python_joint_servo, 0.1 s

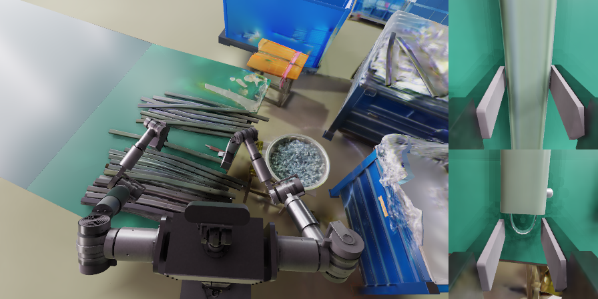R joints 153 -106 -112 -39 21 94 -50, 538 -11 25, 5 19 -98, 97 -22 1, 25. L joints -128 -82 124 -75 -23 91 -104, 638 350 26, 20 -6 -98, 94 -27 21, 30. Camera -127 -9 1345, 49 0 -87, 5 -100 3
right.servo_j([2.668, -1.847, -1.952, -0.683, 0.372, 1.649, -0.867])
right.gripper.move(0.025)
left.servo_j([-2.230, -1.434, 2.158, -1.301, -0.407, 1.596, -1.819])
left.gripper.move(0.030)

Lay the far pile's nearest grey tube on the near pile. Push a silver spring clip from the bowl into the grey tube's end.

right.gripper.move(0.024)
left.gripper.move(0.000)
